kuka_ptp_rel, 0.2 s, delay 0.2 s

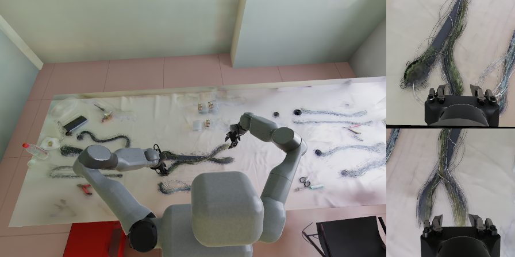R joints 36 58 -115 65 51 6 -51, 542 -214 74, -7 29 -96, 97 22 -1, 61. L joints 133 50 -55 -104 -77 24 8, 387 210 67, 7 -21 -98, -93 -37 1, 57. Camera -29 26 1393, 48 -1 -88, -6 -100 -2

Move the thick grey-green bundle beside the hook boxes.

R: PTP_REL {A1 -0.65, A2 1.04, A3 0.06, A4 -1.38, A5 -0.17, A6 0.69, A7 -0.60}
L: PTP_REL {A1 -0.68, A2 0.98, A3 1.66, A4 0.07, A5 -1.16, A6 -1.34, A7 -0.81}
L: GRIP(57.7)
